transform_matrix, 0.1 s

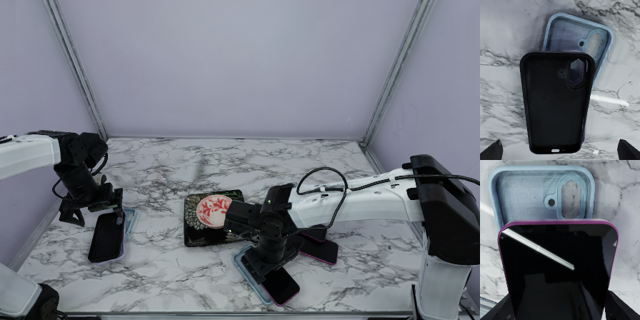R 132 -79 49, 7 -2 -100, 57 -82 5, 71. L 247 361 97, 1 -4 -100, 27 -96 4, 94. Camera -175 0 652, 77 -1 -64, 0 -100 2
right matrix: 0.822 0.566 0.065 0.132 0.568 -0.823 -0.019 -0.079 0.043 0.053 -0.998 0.049; gripper: 0.071
left matrix: 0.963 0.268 0.014 0.247 0.268 -0.963 -0.038 0.361 0.003 0.041 -0.999 0.097; gripper: 0.094

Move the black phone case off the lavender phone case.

right matrix: 0.813 0.578 0.066 0.130 0.580 -0.814 -0.016 -0.076 0.045 0.052 -0.998 0.045; gripper: 0.058
left matrix: 0.976 0.216 0.009 0.248 0.216 -0.975 -0.048 0.367 -0.002 0.048 -0.999 0.094
